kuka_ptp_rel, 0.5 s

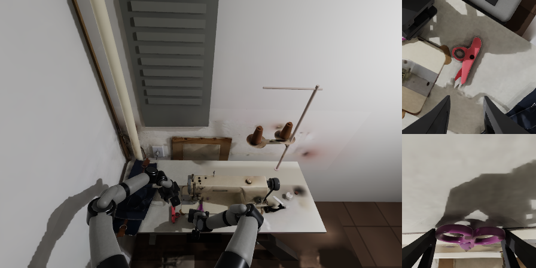R joints -74 22 -117 -91 -47 23 -41, 429 -85 14, 53 -9 -84, 16 99 -1, 64. L joints -80 27 -87 -70 0 -30 -67, 446 70 152, -17 -8 -98, -47 88 1, 34. Camera -100 -53 1207, 71 -3 -71, 0 -100 3

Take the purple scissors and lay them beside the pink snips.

R: PTP_REL {A1 -5.27, A2 2.42, A3 -6.81, A4 -19.13, A5 -12.73, A6 6.95, A7 -6.53}
R: GRIP(24.0)
L: GRIP(34.8)
